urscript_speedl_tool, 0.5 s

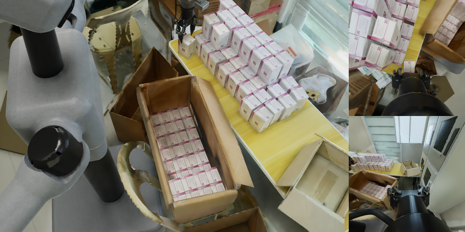R 87 850 126, 67 58 47, 58 -2 -81, 88. L 54 1030 1038, 0 100 0, -68 0 -73, 66. Camera 1131, 0 86 52, 100 0 0

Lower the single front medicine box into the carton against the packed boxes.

speedl(in_tool([0.000, 0.000, 0.000, 0.00, 0.00, 0.00]), a=5) # right
rq_move(0) # right
speedl(in_tool([0.000, -0.001, 0.027, 0.01, -0.01, -0.01]), a=5) # left
rq_move(136) # left
